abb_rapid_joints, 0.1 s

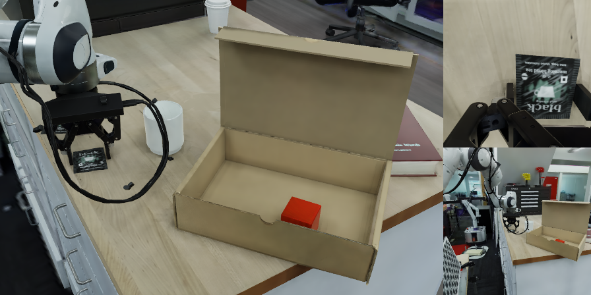R joints 26 34 13 -104 -10 138 -20, 512 402 6, 0 0 -100, -90 43 0, 68. Camera 196 -361 590, 54 61 -58, 75 -66 0
MoveAbsJ [25.9,33.8,13.3,-104.2,-10.1,138.2,-20.2], vmax, fine, tool0;
g_MoveTo 67.9;

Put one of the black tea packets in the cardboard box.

MoveAbsJ [25.9,33.8,13.4,-104.3,-10.0,137.8,-20.2], vmax, fine, tool0;
g_MoveTo 27.4;
